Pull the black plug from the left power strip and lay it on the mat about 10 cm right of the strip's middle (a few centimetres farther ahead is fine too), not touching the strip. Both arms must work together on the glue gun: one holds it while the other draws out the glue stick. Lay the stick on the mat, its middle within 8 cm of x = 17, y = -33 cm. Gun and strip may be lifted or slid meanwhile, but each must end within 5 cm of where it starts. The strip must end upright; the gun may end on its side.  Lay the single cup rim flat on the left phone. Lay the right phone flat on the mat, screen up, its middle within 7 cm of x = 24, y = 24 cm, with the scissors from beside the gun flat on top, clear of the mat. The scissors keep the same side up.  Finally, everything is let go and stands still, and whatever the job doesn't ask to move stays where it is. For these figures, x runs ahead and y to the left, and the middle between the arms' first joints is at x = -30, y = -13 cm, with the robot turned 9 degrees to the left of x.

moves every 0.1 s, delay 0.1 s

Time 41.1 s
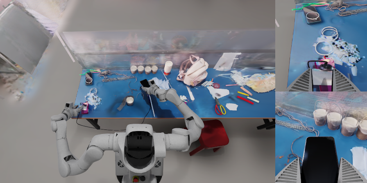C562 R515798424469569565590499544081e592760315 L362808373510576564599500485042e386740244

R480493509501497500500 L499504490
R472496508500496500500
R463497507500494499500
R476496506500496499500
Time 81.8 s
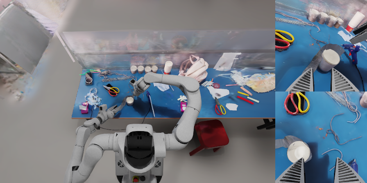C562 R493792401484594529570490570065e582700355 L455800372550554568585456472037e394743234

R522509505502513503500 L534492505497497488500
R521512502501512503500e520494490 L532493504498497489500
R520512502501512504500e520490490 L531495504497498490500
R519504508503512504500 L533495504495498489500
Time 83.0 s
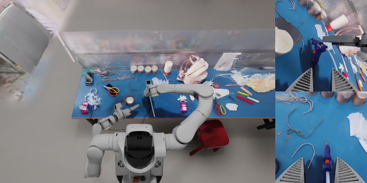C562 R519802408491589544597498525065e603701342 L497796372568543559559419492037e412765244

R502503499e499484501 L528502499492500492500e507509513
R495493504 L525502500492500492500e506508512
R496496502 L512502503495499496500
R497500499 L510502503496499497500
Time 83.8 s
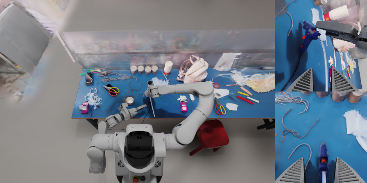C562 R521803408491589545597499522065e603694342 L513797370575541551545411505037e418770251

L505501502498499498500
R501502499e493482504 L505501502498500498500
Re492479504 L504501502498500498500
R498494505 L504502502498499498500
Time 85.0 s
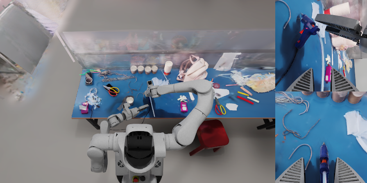C562 R521803408491589545597499522065e600687344 L517797370577539550540409509037e421772253

hold
hold
hold
hold
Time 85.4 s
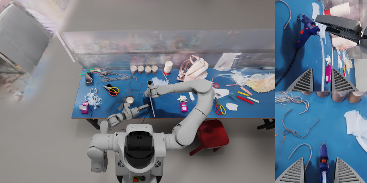C562 R521803408491589545597499522065e600687344 L517798370577539550540409510037e421772254

R502510505500501500500 L508502503500502501513
R504519510500503500500 L516505506500504501513
R504525511500503500500 L519505509500504500508
R503525511500502500500 L518507509
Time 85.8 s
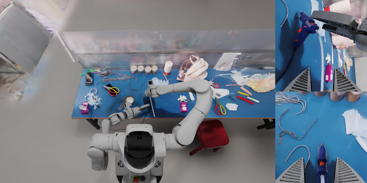C562 R522807411492589545598499519065e599689345 L521798372579540547541409509048e421773257

R502525510 L516509509
R500522508 L514507509
R499517506 L511505508
R499514505 L508503506
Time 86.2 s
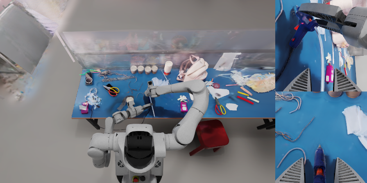C562 R522815415492589545598500518065e596694347 L527802375579540546541409508049e424775262

R499512504e492503505 L507503505
R499511503e493501504 L506503504
R499507504 L504502503
R499506503 L504502503
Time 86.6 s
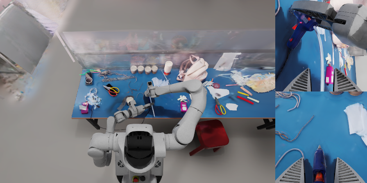C562 R522819417492589545598499518065e594695349 L530803376579540546541409508049e426776264

R500507500 L503502502
R500507500 L503502502
R500507501 L504502503
R500507501 L504502503
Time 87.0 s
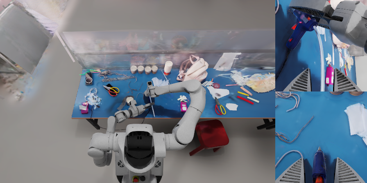C562 R522821418492589545598499518065e593696349 L531804377579540546541409508049e426776265

R500505500 L502501502
R500503499
R499502499
R500502499
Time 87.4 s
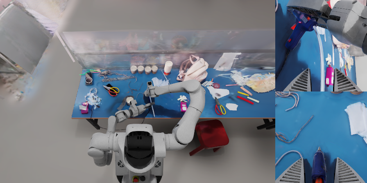C562 R522822418492589545598499518065e593697350 L531804378579540546541409508049e427776266

hold
hold
hold
hold
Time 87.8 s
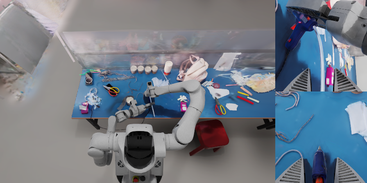C562 R522823418492589545598499518065e592697350 L532804378579540546541409508049e427776266

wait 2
R500500501501501500460 L500500500500501500460
R500500500501501500460 L500500500500501500460
R499500499500500500460 L501500499500500500469
R499500499499500500471 L501500498500500500494
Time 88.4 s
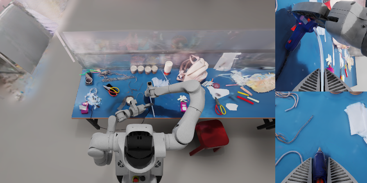C562 R522822418493589546598499517030e593697350 L532804378579540546541409508006e427776266

R499500499500500500471 L500499498500500500494
R500500499500500500471 L501499499500501500494
hold
L501499499
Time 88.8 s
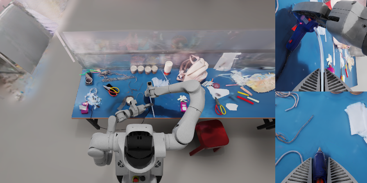C562 R522822418493589546598499518030e593697350 L531804378579541546542410508006e427776266

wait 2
L502496494
L502493490
L504488484
L504487482
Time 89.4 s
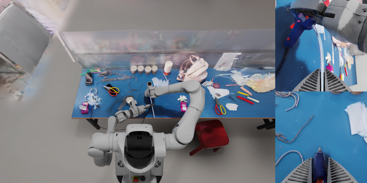C562 R522822418493589546598499518030e593697350 L532801375579540546542409507006e427776263

L503489482
L502491484
L501493488
L500497494
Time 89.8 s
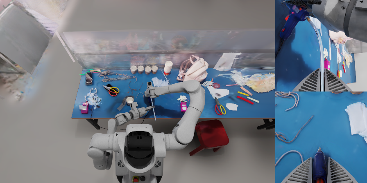C562 R522822418493589546598499518030e593697350 L534797368580540545542409507006e427775259

L500498496
L500497495
L499497495
L499498496
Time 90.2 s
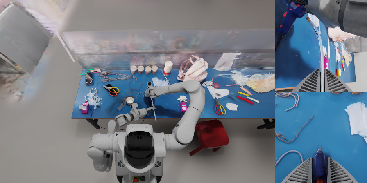C562 R522822418493589546598499518030e593697350 L534795365580540545542409507006e428775256

L499499497
L499499497
L499498497
L499499498
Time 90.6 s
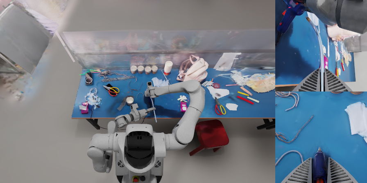C562 R522822418493589546598499518030e593697350 L535794363580540545541409507006e428774254

hold
L498501502
L498501502
L498501502
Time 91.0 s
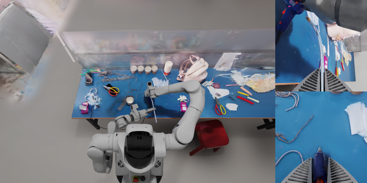C562 R522822418493589546598499518030e593697350 L535794363580540545542409507006e428774253

L499501502
L499501501
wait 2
R500500500500500500521 L507501499500502500494
R500500500500500500521 L514501498500504500494
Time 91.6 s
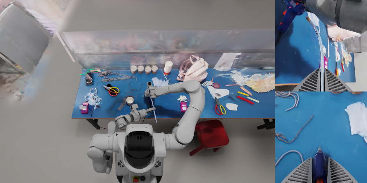C562 R522822418492589546598499518030e593697350 L535794363580540545541409508006e428774254

R501492495500500500520 L517501499501506501494
R501482492 L518500499502508502494
R502476492 L516503502504510505494
R502476492 L515505505506511507494
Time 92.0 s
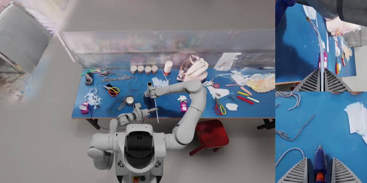C562 R522819415492589545598499518049e594695348 L541795362582542539544410503006e429776262

R504477494500499500500 L514506509508512509494
R506477496 L513507510509513510494
R511477507499495500500 L512507512510514511494e486496559
R516477516499492499500 L511508512510514511494e484492562
